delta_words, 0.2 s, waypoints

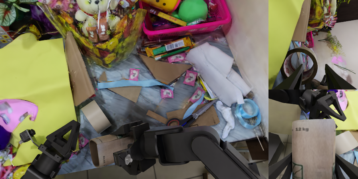R -49 547 39, -81 59 1, -18 -26 95, 70. L -170 557 98, 53 -4 85, 8 -99 -10, 42. Camera 642, -1 94 34, 100 1 0

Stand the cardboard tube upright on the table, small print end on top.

R left 2 up 3 near 6 cw 7 tipleft 12 close 7 L right 0 tipaway 0 open 1
